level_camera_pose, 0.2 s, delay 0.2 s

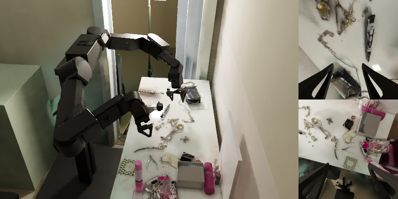R -8 825 976, 33 94 6, 16 0 -99, 99. L 178 976 1424, 14 98 -11, -84 18 51, 72. Camera 1062, 0 56 83, 100 0 0
R498706494533594506516500401099 L544744606514598489416518551072

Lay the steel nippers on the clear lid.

L538745592513597481413520545072
